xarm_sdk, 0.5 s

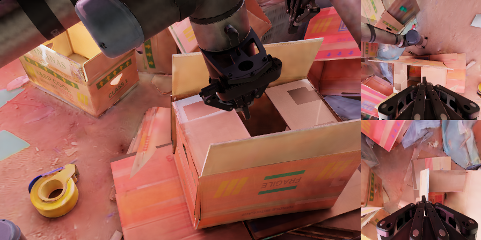R 490 -289 491, 0 0 -100, -95 -31 0, 1. L 151 -138 497, 10 -33 -94, -30 89 -34, 0. Camera -263 -51 867, 72 5 -69, 7 -100 0
right.set_servo_cartesian([490.1, -289.3, 490.9, -179.9, 0.0, -72.1])
right.set_gripper_position(5)
left.set_servo_cartesian([151.3, -138.1, 497.2, -160.1, -0.2, -161.7])
left.set_gripper_position(0)

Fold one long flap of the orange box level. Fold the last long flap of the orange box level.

right.set_servo_cartesian([516.0, -280.4, 478.9, -179.7, 0.1, -72.1])
left.set_servo_cartesian([121.9, -147.8, 483.0, -160.2, -0.3, -161.7])
